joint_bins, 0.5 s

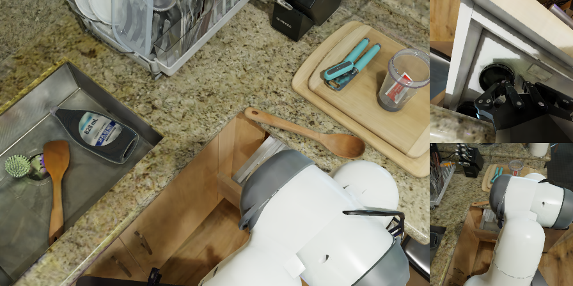R joints -49 32 6 -140 -4 177 -34, 369 -329 49, 11 -4 -99, 13 99 -3, 32. Camera 1 -60 1199, 45 4 -89, 9 -100 0

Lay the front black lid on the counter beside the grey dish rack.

127 121 129 121 128 128 129 0
